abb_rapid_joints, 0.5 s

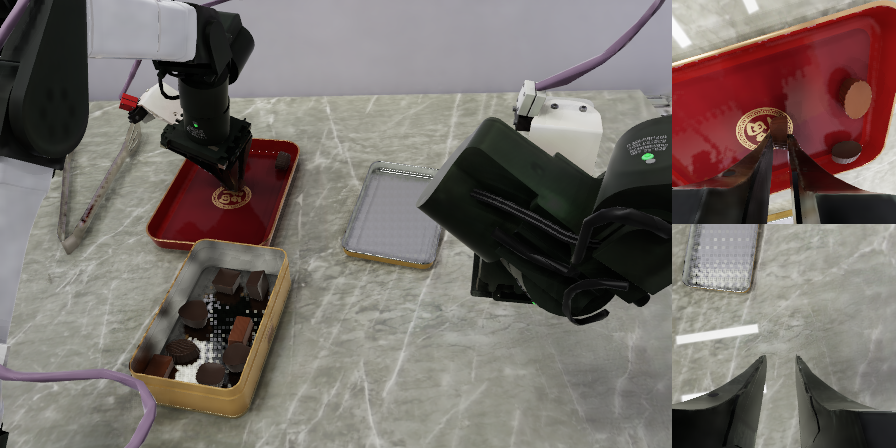R joints 60 70 43 -37 50 56, 214 -139 138, 81 -12 -58, -15 -99 1, 27. L joints -16 136 110 -52 -15 -85, 490 175 26, 25 19 -95, 92 -35 17, 16. Camera -138 12 516, 73 2 -68, 0 -100 -2
T_ROB_R: MoveAbsJ [60.1,69.9,43.1,-37.0,49.7,56.5], vmax, fine, tool0;
T_ROB_R: g_MoveTo 26.8;
T_ROB_L: MoveAbsJ [-15.7,136.2,109.9,-52.3,-14.7,-84.8], vmax, fine, tool0;
T_ROB_L: g_MoveTo 15.8;

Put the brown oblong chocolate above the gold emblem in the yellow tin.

T_ROB_R: g_MoveTo 25.9;
T_ROB_L: MoveAbsJ [-17.3,109.5,87.9,-50.3,-8.2,-51.7], vmax, fine, tool0;
T_ROB_L: g_MoveTo 8.4;
